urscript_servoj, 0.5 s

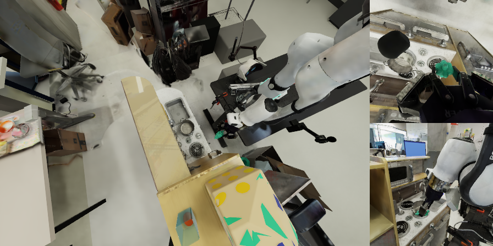R joints 38 25 -18 -149 -6 196 10, 489 165 273, 40 6 -92, -30 95 -7, 42. Camera 761 194 986, -9 -26 -96, -93 36 -1
servoj([0.6637, 0.4389, -0.3147, -2.6066, -0.0960, 3.4267, 0.1818])
rq_move(127)

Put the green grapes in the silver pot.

servoj([0.4009, 0.5239, -0.2041, -2.4623, -0.1978, 3.3499, 0.1735])
rq_move(246)
